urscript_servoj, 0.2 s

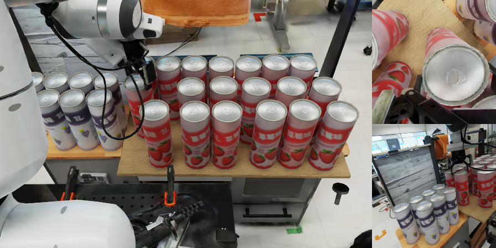R joints 7 25 -8 -117 4 143 40, 602 -7 267, 1 0 -100, 69 72 1, 88. Camera -131 -209 908, 66 6 -75, 5 -100 -4
servoj([0.1190, 0.4282, -0.1336, -2.0417, 0.0683, 2.4951, 0.7057])
rq_move(2)

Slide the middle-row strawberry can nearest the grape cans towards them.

servoj([0.1192, 0.3934, -0.1368, -2.0566, 0.0619, 2.4577, 0.7096])
rq_move(0)
